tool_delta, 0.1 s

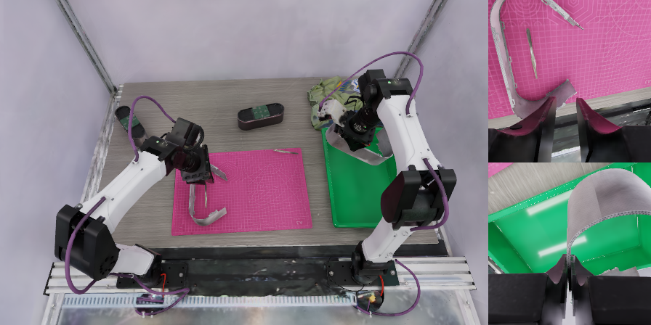R 293 771 489, -25 96 11, 38 -1 93, 2. L -136 821 413, 27 91 32, 95 -30 5, 23. Camera 962, -3 87 49, 100 3 0

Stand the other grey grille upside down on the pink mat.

R532484487509521528498 L497518492477498496505
